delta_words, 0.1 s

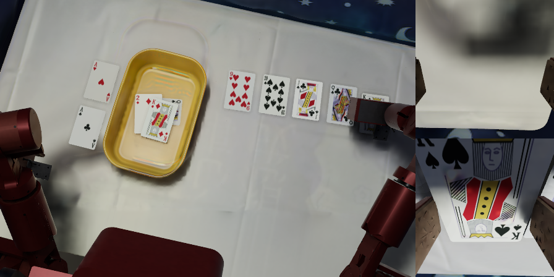R 348 1181 334, 4 94 33, -99 0 14, 55. L -329 1093 186, 1 100 0, -19 0 -98, 71. Camera 1208, 0 97 23, 100 0 0

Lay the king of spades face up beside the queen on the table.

R right 6 down 10 away 13 cw 1 close 2 L tipaway 0 open 1
